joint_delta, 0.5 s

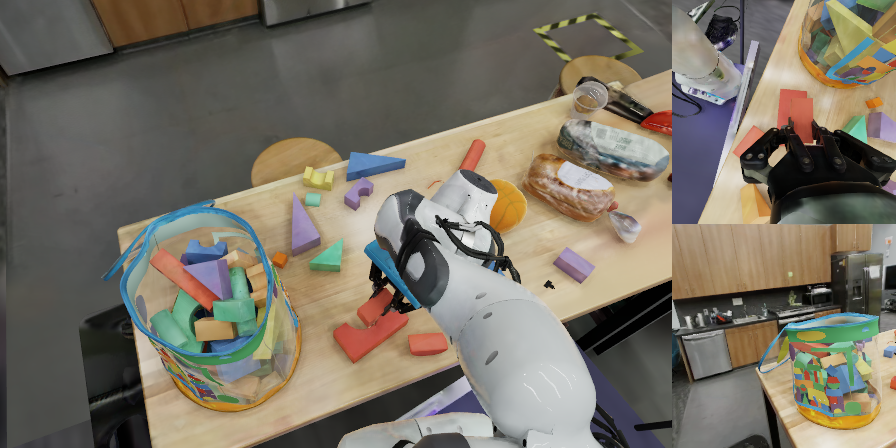R joints -24 -29 -17 -155 15 110 36, 268 -127 118, 0 48 -88, 99 12 6, 30. Camera 3 147 1031, 44 -28 -85, -54 -84 0

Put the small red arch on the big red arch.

R489517502441498558520470
